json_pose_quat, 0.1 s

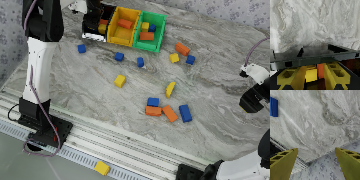R 296 -374 129, 0 0 -100, 82 -58 0, 92. L 504 332 43, 16 25 -95, 98 8 19, 33. Camera -73 -84 704, 41 15 -90, 34 -94 0
{"right": {"position": [0.296, -0.374, 0.129], "rotation": [0.000, 0.888, 0.460, -0.002], "gripper": 0.092}, "left": {"position": [0.504, 0.332, 0.043], "rotation": [0.024, -0.661, -0.735, -0.150], "gripper": 0.033}}

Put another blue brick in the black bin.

{"right": {"position": [0.297, -0.373, 0.129], "gripper": 0.093}, "left": {"position": [0.502, 0.327, 0.073], "rotation": [0.025, -0.664, -0.733, -0.143]}}
